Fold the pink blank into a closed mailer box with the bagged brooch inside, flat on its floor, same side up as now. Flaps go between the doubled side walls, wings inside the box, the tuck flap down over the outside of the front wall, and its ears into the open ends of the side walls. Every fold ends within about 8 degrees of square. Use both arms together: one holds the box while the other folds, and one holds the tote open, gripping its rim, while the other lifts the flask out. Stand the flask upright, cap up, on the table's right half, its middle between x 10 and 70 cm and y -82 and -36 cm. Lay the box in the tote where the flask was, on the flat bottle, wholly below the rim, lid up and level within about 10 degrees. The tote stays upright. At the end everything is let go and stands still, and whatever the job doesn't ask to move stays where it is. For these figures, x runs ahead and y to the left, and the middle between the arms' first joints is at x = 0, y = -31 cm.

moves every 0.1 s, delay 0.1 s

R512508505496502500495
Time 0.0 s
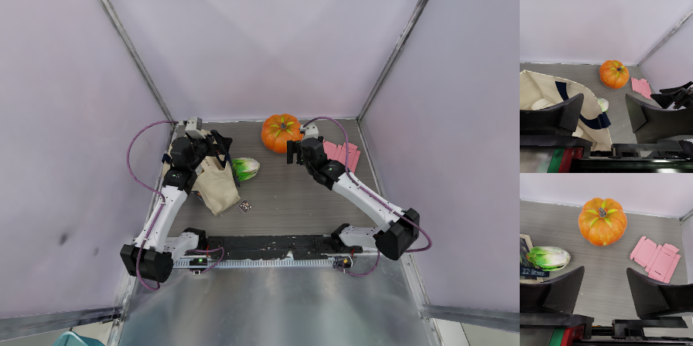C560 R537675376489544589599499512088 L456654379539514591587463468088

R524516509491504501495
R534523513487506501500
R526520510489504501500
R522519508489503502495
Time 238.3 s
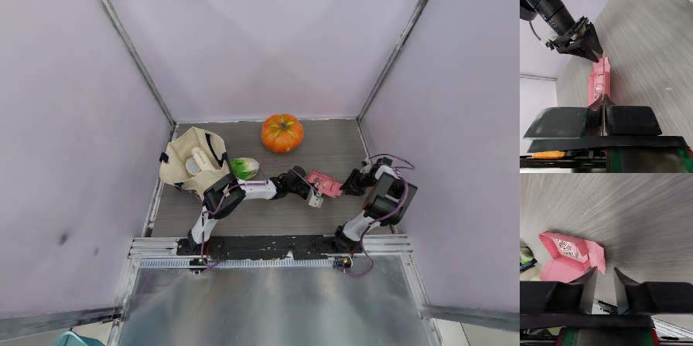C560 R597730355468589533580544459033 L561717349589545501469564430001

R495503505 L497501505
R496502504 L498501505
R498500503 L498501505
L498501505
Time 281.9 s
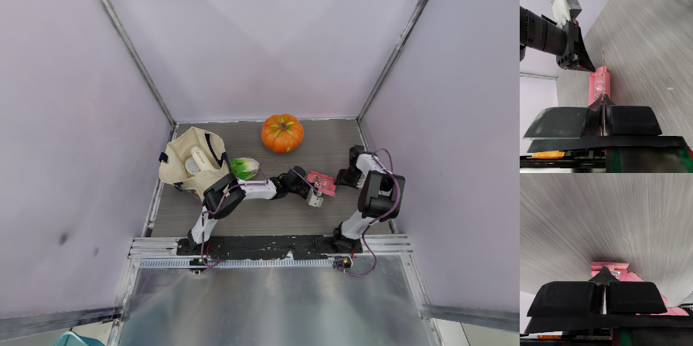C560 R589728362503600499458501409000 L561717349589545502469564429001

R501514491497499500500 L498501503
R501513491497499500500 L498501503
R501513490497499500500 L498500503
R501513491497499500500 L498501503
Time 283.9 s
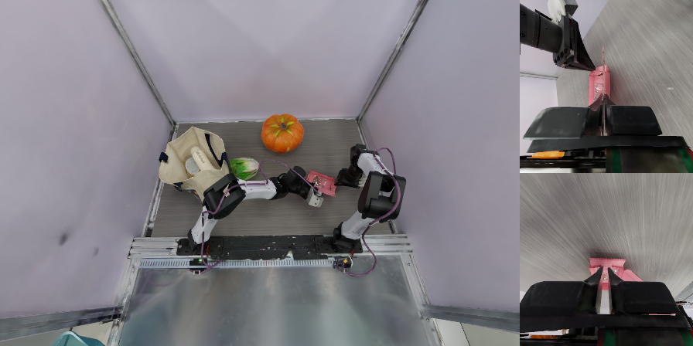C560 R589725360503600498464500407007 L561717349589545502469564429001

R501489502505474499505 L498501503
R501490504506473499505 L498501503
R501490506508472499507 L498500503
R500491508509472500505 L498501503
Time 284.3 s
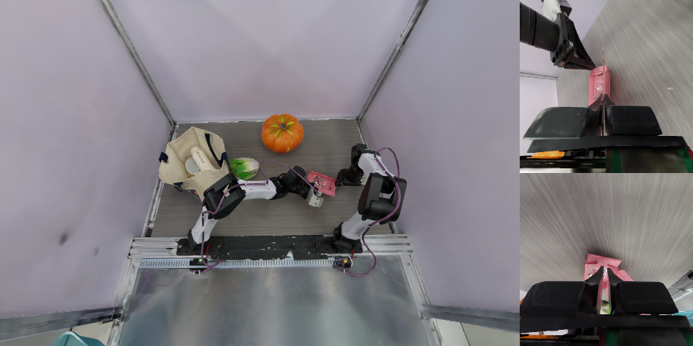C560 R589724359504600501486501401009 L561717349589545502469564429001

R499492508509471501506 L498501503
R498493507508471501500 L498500503
R497494506508471501506 L498500503
R496494507508471501500 L498501503
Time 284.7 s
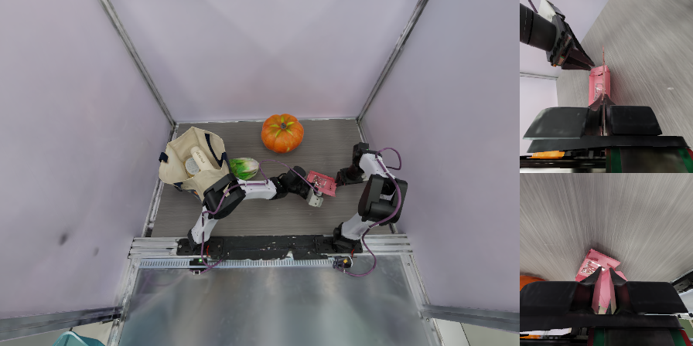C560 R589723359503600506512506401016 L561717349589545502469564429001

R496494507509471501507 L498501503
R496494506509471501505 L498501503
R497494506509471501507 L498501503
R497495505508471501500 L498501503
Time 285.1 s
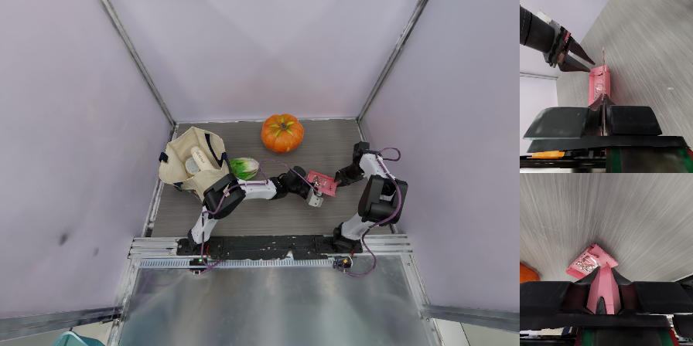C560 R588722360500599512537511408023 L561717349589545502469564429001

R496496505508471502506 L498500503
R496496505508471502500 L498501503
R496496506508471502506 L498501503
R496496507509471501500 L498501503
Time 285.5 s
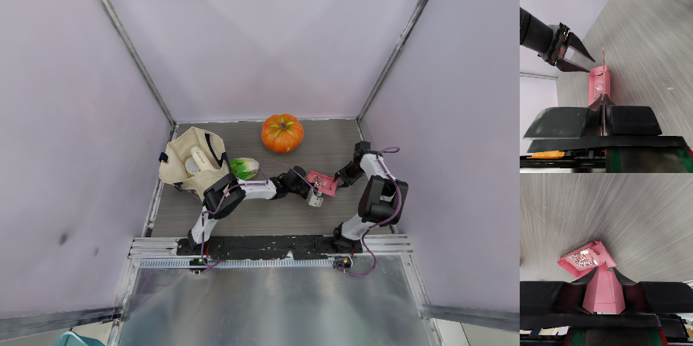C560 R588722360496599515560514421029 L561717349589545502469564429001

R496495507509471501507 L498500503
R496495508509471502505 L498501503
R496495508509471502507 L498501503
R496494509509470502500 L498501503
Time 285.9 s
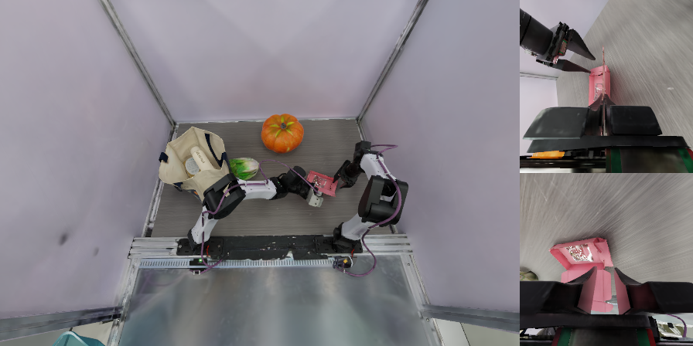C560 R588722359492598518578518440036 L561717349589545502469564429001

R496495510508478502500 L498501503
R497495510507485502500 L498501503
R497495511506492502500 L498501503
R498495511505495502500 L498501503
